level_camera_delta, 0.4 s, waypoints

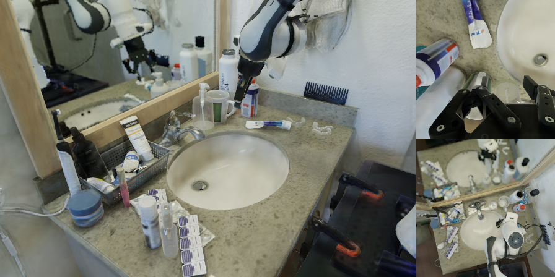R 106 375 888, -17 96 23, -34 16 -93, 62. Camera 503, 0 51 86, 100 1 0

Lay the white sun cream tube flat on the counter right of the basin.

R357466411493518513511
